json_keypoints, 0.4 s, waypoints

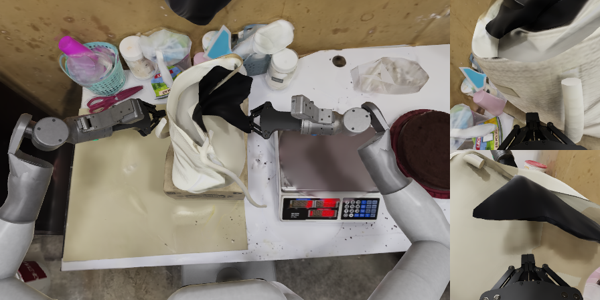R 460 -58 328, 18 97 -17, 96 -14 23, 0. L 496 146 315, 37 -78 -50, -92 -23 -32, 0. Camera 174 8 975, 31 -2 -95, -7 -100 0
{"right": {"points": [437.6, -174.2, 348.2, 449.9, -56.5, 326.1, 469.2, -59.3, 330.6]}, "left": {"points": [451.9, 239.6, 375.4, 486.7, 143.3, 312.1, 505.1, 147.8, 318.4]}}

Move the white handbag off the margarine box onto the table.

{"right": {"points": [436.0, -168.2, 347.5, 447.6, -50.5, 325.1, 466.9, -53.2, 329.6]}, "left": {"points": [450.2, 233.9, 374.7, 484.5, 137.6, 311.1, 503.0, 142.1, 317.4]}}
